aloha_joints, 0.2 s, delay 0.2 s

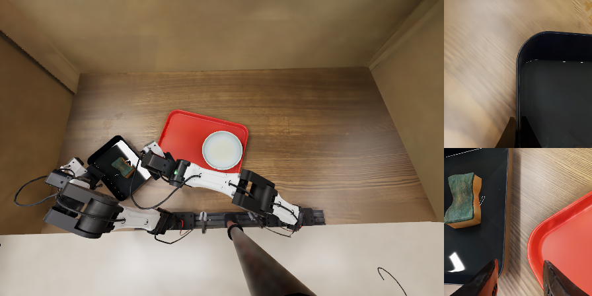R joints 69 130 101 -16 9 28, 235 306 106, 39 60 -70, 66 -71 -24, 32. L joints 66 106 53 -8 20 14, 218 588 34, 52 27 -81, 68 -70 20, 3. Camera 31 28 896, 31 0 -95, -3 -100 0
[1.148, 1.842, 0.918, -0.145, 0.357, 0.245, 0.03, 1.207, 2.261, 1.755, -0.285, 0.156, 0.486, 0.34]

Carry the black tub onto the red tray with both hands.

[1.148, 1.841, 0.918, -0.148, 0.357, 0.247, 0.00, 1.239, 2.337, 1.816, -0.297, 0.193, 0.469, 0.36]
